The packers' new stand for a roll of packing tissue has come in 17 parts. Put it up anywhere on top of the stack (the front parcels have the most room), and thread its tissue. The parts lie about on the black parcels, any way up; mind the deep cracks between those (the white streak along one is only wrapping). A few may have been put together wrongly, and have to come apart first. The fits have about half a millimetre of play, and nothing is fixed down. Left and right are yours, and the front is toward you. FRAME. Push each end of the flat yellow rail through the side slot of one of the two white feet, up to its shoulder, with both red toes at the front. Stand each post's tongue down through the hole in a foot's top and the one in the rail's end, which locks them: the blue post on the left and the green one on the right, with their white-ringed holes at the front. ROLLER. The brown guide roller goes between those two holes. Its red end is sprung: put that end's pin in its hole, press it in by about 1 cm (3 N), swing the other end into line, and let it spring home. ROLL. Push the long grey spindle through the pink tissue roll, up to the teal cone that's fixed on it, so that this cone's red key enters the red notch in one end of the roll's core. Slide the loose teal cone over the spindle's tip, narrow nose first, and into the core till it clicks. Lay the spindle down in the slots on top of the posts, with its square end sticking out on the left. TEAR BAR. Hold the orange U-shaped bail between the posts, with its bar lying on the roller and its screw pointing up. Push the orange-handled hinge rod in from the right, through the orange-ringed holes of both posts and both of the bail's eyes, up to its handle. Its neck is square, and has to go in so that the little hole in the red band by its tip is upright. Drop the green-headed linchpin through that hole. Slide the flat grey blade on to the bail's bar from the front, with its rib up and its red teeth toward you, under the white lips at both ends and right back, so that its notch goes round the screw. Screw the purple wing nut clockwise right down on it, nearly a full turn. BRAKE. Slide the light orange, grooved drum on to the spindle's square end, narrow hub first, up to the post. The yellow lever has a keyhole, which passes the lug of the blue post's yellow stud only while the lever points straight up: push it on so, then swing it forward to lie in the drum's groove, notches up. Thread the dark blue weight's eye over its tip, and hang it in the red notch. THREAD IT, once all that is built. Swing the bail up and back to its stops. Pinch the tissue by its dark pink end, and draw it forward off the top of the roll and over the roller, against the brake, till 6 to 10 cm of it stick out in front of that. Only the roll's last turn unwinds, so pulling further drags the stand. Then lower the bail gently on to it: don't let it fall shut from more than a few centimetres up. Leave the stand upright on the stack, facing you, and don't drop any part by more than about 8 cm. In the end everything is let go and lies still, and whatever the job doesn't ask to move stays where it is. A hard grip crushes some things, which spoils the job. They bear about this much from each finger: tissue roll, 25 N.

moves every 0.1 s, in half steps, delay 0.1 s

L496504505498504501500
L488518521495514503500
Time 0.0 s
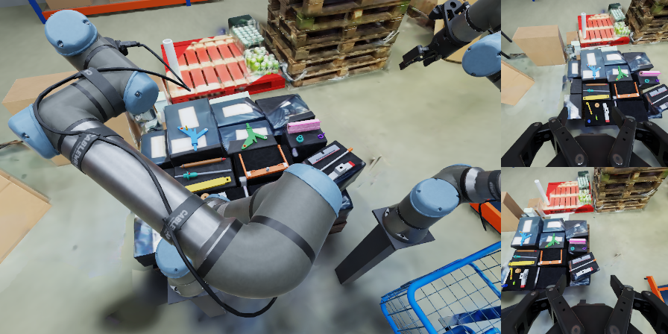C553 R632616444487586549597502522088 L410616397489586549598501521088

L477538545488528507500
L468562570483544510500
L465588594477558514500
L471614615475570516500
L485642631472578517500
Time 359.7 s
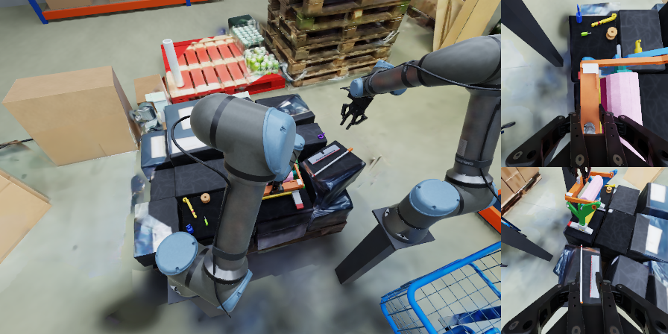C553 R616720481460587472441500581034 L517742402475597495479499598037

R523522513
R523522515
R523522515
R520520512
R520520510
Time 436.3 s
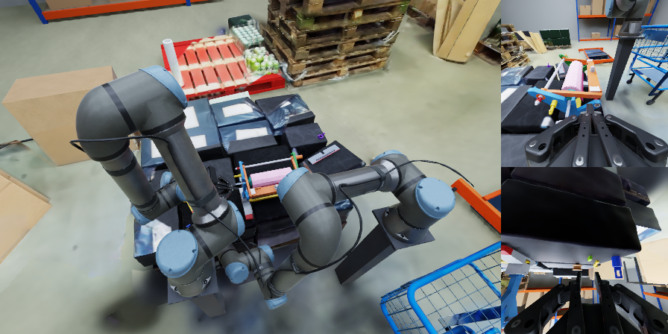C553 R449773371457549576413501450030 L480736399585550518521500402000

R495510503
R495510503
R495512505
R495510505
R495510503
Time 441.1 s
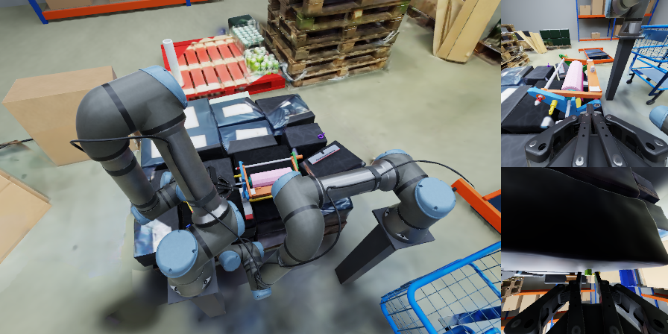C553 R439784383455550574415500448030 L480736399585550518521500402000

R499502504
R497502503
hold
hold
hold
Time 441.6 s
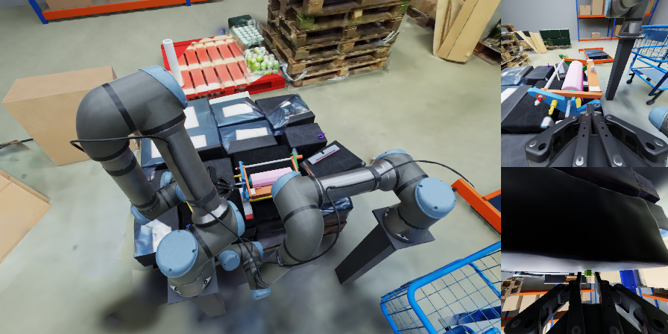C553 R439785383455550574415500448030 L480736399585550518521500402000

hold
R499502502498500499470
R499502502498500499470
R500500500500500500471
R501496498500500500487
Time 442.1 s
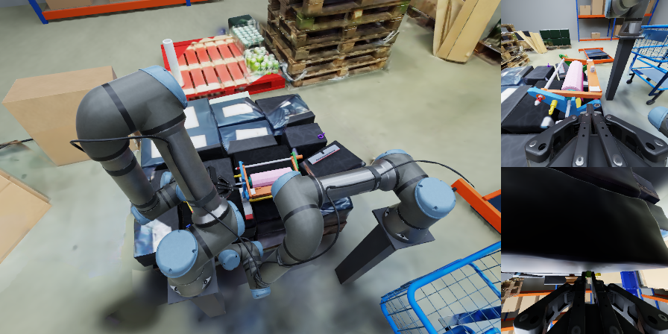C553 R439785384455551574415500448011 L480736399585550518521500402000

R501498498500500500491
R500500500500500500491
R498498499499500502491
hold
hold
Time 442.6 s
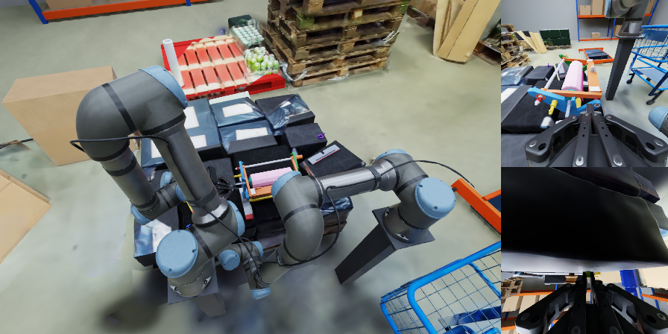C553 R439785384455551574415500448010 L480736399585550518521500402000

hold
hold
R502490501
R501478502
R498468508
R494466513
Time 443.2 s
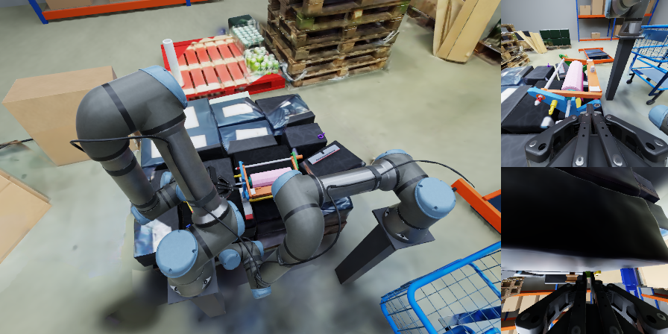C553 R439783384455551574415500448010 L480736399585550518521500402000

R493468519
R493468519
R493470519
R494470519
R494468519
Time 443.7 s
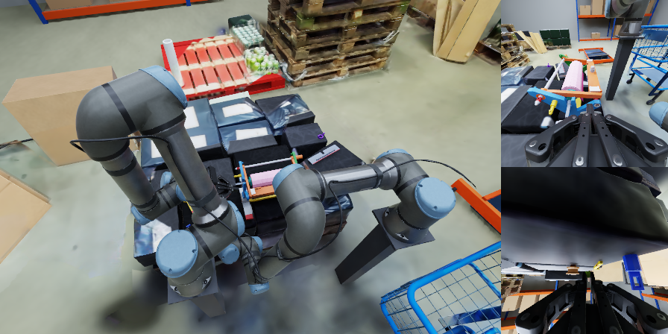C553 R438777388455551574415500448010 L480736399585550518521500402000

R494468519
R493468519
R493470519
R494478513
R496488505
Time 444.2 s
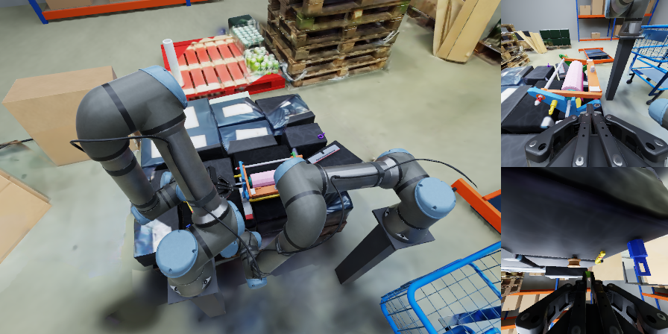C553 R437771392455551574415500448010 L480736399585550518521500402000

R498496499
R498496499
hold
hold
hold
hold
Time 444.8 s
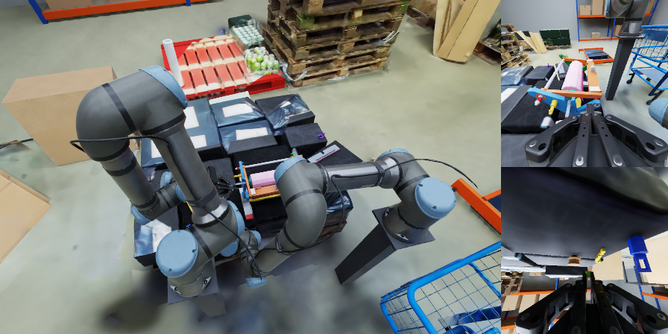C553 R437770392455551574415500448010 L480736399585550518521500402000

hold
R503498503494506507491 L493496509491504504500
R505496505487512515491 L489494518481510507500
R507496506484514518491 L487492523479512509500
R505496505485512516491 L487492523481510507500
R505494505488512513491 L487490523484508506500
R505492505488512513491 L484490527484508506500
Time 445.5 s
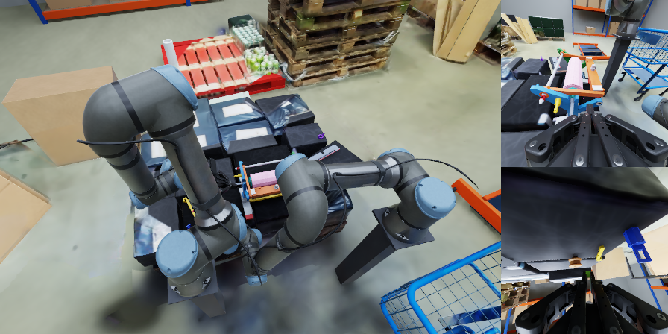C553 R438769393455553572411486456010 L478735403583556506515489402000

R505492505488512511491 L487490525484510506500
R505496505491508508491 L488494520488506505500
R503494505491506508491 L489494518490506505500
R505494505491506508491 L488492520488504505500
R505492505490510512491 L486490527486508504500
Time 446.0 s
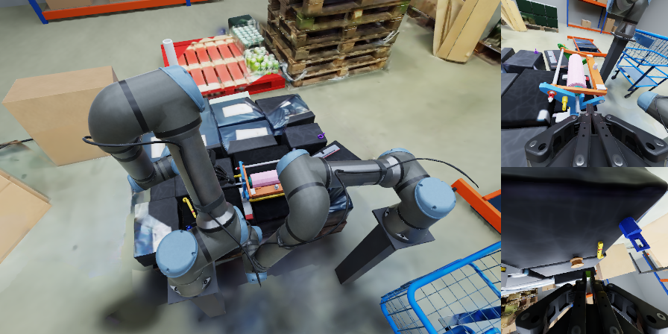C553 R439767394456555571410475464010 L475733408581559495510479403000

R505492505491510510491 L486490527486508504500
R505494505491510510491 L484492527488508505500
R503494505494506507491 L489494518491504504500
R505496505494506507491 L489494518491504504500
R505494505493508509491 L490494520489504503500
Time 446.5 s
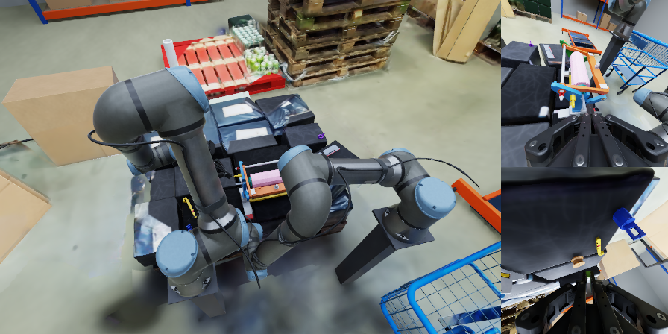C553 R440766395457556570410466472010 L472731413578561486506470405000

R507492506491510510491 L486492527488506505500
R505490505491510510491 L487492525488506505500
R507490506491508508491 L485490525488508505500
R505492505491508508491 L488492521489506503500
R505494505491508508491 L488494521489506503500
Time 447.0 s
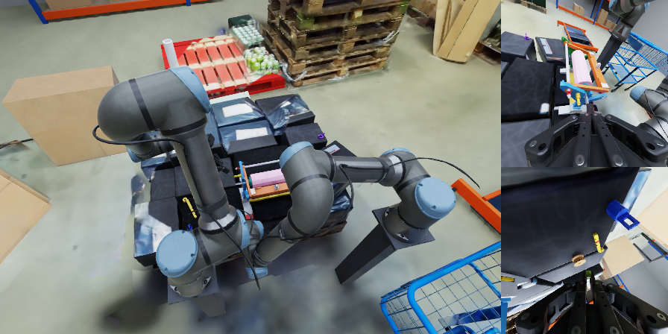C553 R441764396457558570411458480010 L469729419575562477503462408000

R505492505491508508491 L487494523488506505500
R506490508491510510491 L484492527486508506500
R506490508491510510491 L484490527486506506500
R506490508491510510491 L485490525486506504500
R505494505494506507491 L491494516491504504500
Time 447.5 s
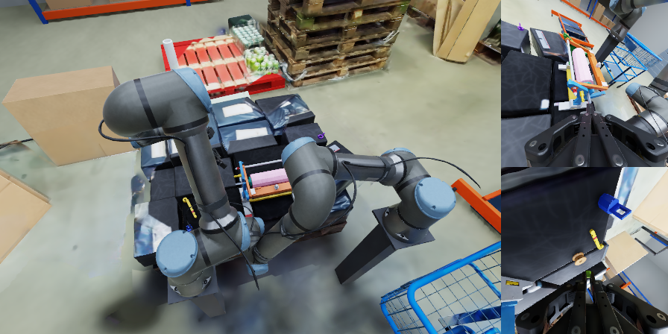C553 R442762397458560568414451490010 L466727425571562467500453412000

R507490506494508507491 L491496518491506504500
R506490508491510510491 L488494520486508504500
R510486509488514511491 L484490527484510506500
R507486510488514511491 L485490525484508506500
R507488506493510509491 L491494518488506505500
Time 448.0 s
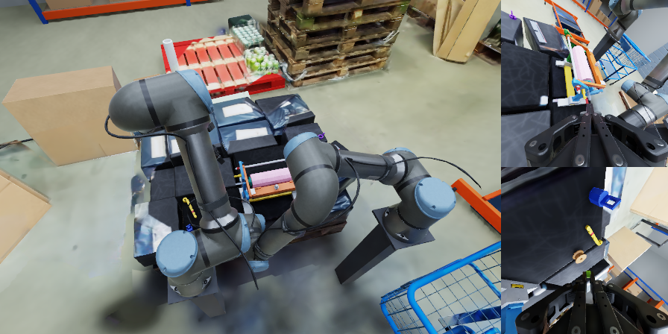C553 R443759399459561567417444500010 L463725430567560457497444417000

R507486510490512512491 L489496518484508506500
R511482512485516515491 L488494520479510509500
R511478513485518516491 L485492523479512509500
R513478514485518515491 L492496512486506504500
R513478514485518516491
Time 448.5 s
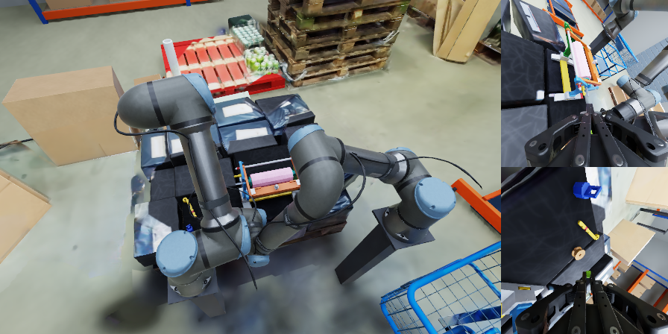C553 R445755401460563566424436515010 L460723434560557444495433426000

R515478515485518516491
R513478514485518516491
R513476514485520515491
R512476516485520515491
R515478515485520515491
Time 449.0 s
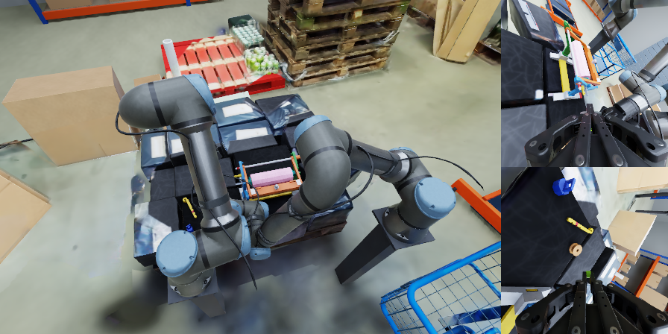C553 R448750404461566564437430534010 L460723434560556443495432427000

R514478516485520516491
R515476515485520516491
R514476516485520515491
R516476515485520515491
R516476517485520515491
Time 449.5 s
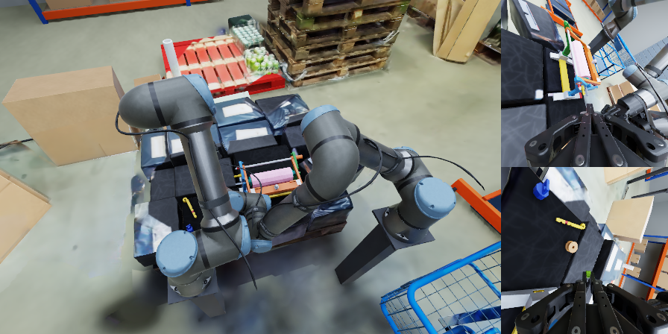C553 R451744408463569562452428551010 L460723434560556443495432427000

R516478515487520515491
R514478516485522515491
R515478515485522515491
R514478516485522515491
R516478515487522515491
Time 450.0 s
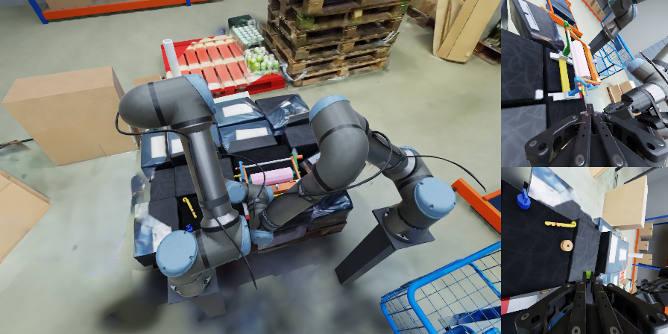C553 R454739411465572560471430566010 L460723434560556443495432427000

R516478515487522515491
R516478515485522515491
R516478517485522515491
R516480517486520513491
R516480515488522513491
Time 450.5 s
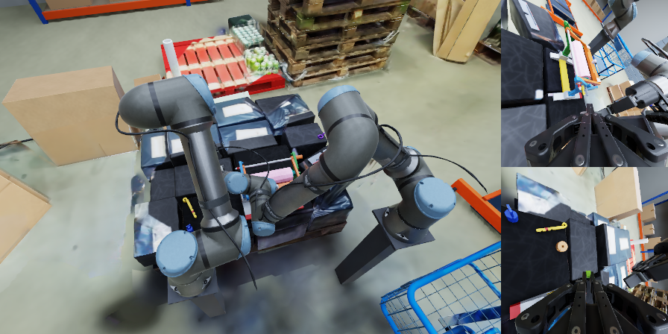C553 R458733414466574558491436576010 L460723434560556443495432427000

R518480516486524513491
R516482515488522513491
R516482515486522513491
R516482515485524515491
R516484515486522513491
